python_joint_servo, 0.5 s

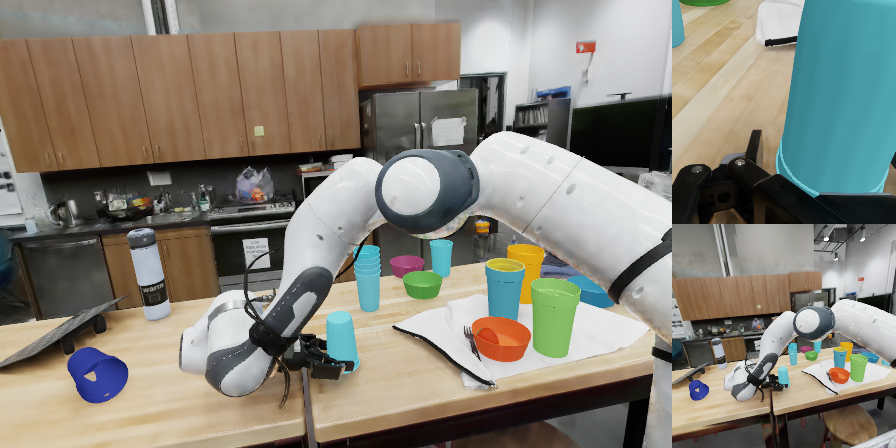R joints 37 59 22 -79 -59 71 -26, 462 295 16, 16 -92 -36, -98 -17 2, 88. Camera -199 452 489, 94 -23 -24, -26 -96 -8
arm.servo_j([0.644, 1.029, 0.385, -1.378, -1.022, 1.236, -0.450])
arm.gripper.move(0.088)

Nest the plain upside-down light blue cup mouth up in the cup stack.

arm.servo_j([0.633, 1.002, 0.388, -1.426, -1.019, 1.259, -0.416])
arm.gripper.move(0.036)
